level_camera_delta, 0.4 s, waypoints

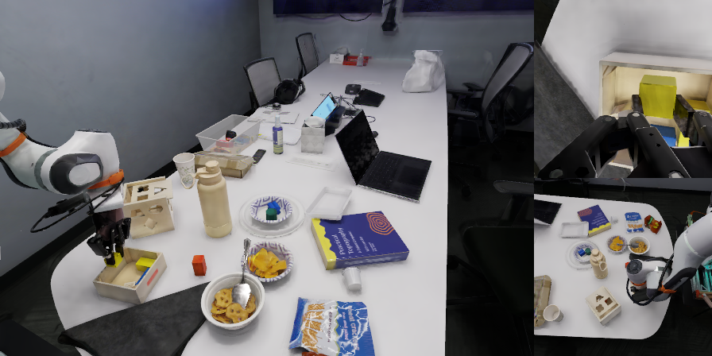R -438 585 561, -6 97 -22, 20 23 95, 33. Camera 677, -2 53 85, 100 4 0

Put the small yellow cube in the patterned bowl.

R500491486496500498467
